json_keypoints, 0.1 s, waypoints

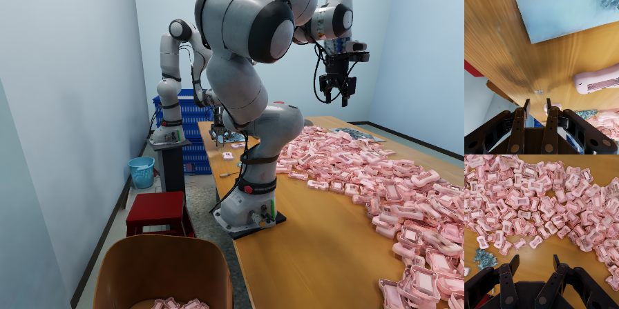R 339 -469 359, 18 0 -98, -2 -100 0, 70. L 182 173 35, -31 -59 -75, 89 -46 0, 36. Camera -464 -1113 527, 46 81 -36, 87 -49 0
{"right": {"points": [318.1, -468.3, 477.2, 340.2, -423.7, 359.2, 338.6, -513.4, 359.1]}, "left": {"points": [219.3, 243.2, 124.5, 206.8, 159.6, 34.9, 157.5, 185.4, 35.0]}}

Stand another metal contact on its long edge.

{"right": {"points": [318.6, -468.5, 477.2, 340.3, -423.8, 359.1, 338.4, -514.0, 359.0]}, "left": {"points": [217.4, 241.6, 119.6, 205.1, 158.2, 29.9, 156.2, 183.8, 29.7]}}
